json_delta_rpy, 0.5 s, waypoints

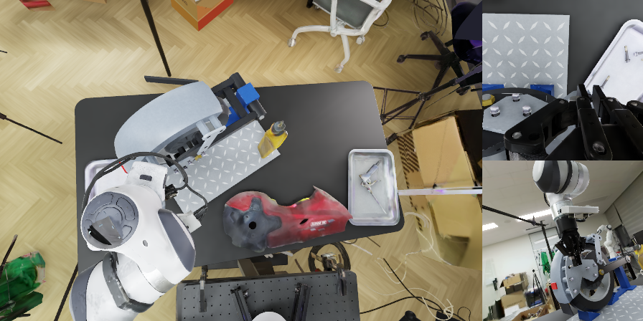R 478 280 252, 8 4 -100, -44 90 0, 13. Camera 461 135 904, 15 -15 -98, -13 -98 13

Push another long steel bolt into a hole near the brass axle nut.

{"arm": {"position": {"x": 4.7, "y": 3.2, "z": 0.2}, "rotation": {"roll": 0.1, "pitch": 0.2, "yaw": -0.2}, "grip": 0.00}}
